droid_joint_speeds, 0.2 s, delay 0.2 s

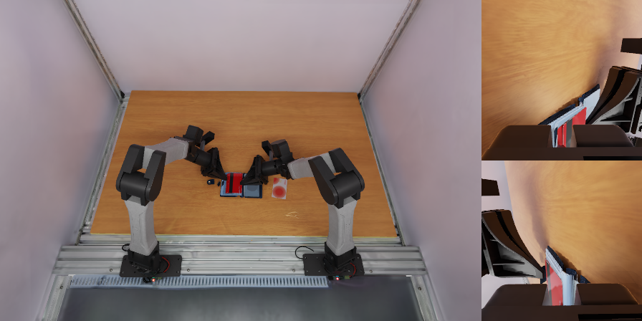R joints 24 119 56 13 -52 49, 295 -6 20, 5 89 -46, -4 -46 -89, 2. L joints -17 119 73 -28 47 -21, 315 67 25, -4 -76 -65, -4 -65 76, 0. Camera -141 14 947, 50 -1 -86, -1 -100 1

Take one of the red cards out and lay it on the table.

[-0.05, -0.04, -0.04, -0.05, -0.04, -0.06, 1.00, 0.00, -0.01, -0.01, 0.02, 0.00, 0.00, 1.00]
